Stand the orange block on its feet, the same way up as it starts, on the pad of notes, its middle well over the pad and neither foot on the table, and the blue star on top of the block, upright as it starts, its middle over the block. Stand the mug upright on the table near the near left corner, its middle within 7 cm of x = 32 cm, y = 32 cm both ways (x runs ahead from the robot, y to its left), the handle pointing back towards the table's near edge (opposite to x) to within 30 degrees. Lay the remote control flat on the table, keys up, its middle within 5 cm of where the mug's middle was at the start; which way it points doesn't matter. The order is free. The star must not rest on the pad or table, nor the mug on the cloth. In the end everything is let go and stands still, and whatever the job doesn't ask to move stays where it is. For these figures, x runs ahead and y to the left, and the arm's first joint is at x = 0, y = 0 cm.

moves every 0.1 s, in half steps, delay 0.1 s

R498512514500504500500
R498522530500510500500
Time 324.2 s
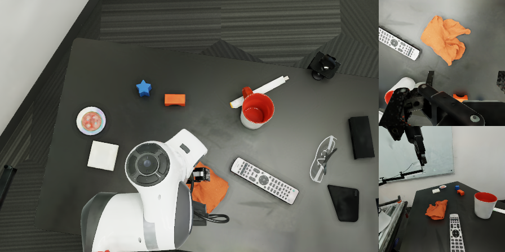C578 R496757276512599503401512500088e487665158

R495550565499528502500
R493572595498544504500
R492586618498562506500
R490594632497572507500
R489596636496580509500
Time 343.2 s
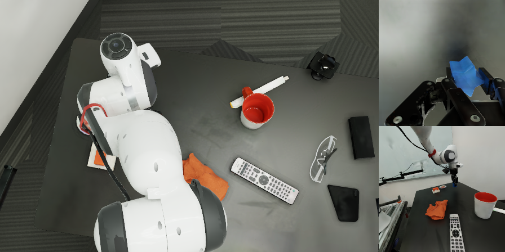C578 R458813343500600501403499526042e489686245

R415426293
R422446297
R430462304
R450486338
R467506371
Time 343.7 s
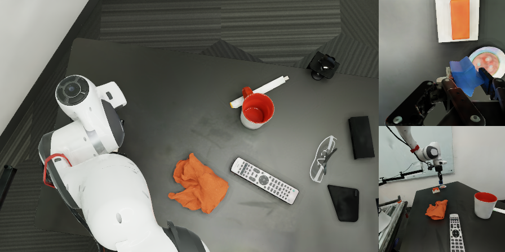C578 R440805312500600500403500525042e484672228

R488518415
R499524445
R507514468
R507504479
R506498485
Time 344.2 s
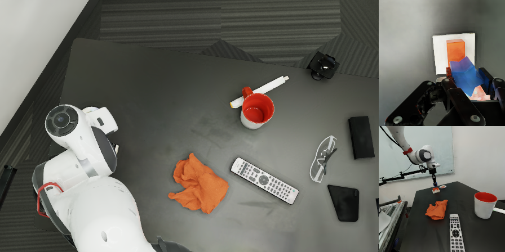C578 R437809302500600500403500526042e482669223

R505496487
R507496488
R507496488
R506494490
R506494492
R505492493
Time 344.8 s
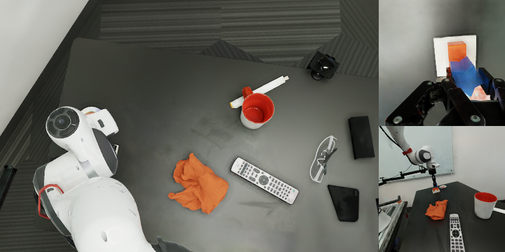C578 R438809301500600500403500526042e482669222

R504492495
R501496498
hold
R496500498
R496502498
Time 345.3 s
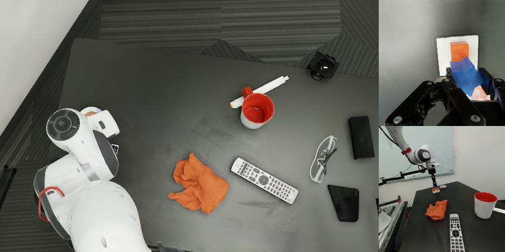C578 R438808301500600500403500526042e482668221

R496502500
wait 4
R497508501
R497514503
R497520503
R494526504
R494528504
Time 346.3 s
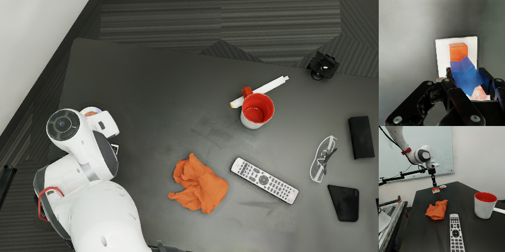C578 R438809301500600500404500526042e482668221

R496526505
R498520506
R499514508
R501510509502500496538
R501510509502500496538
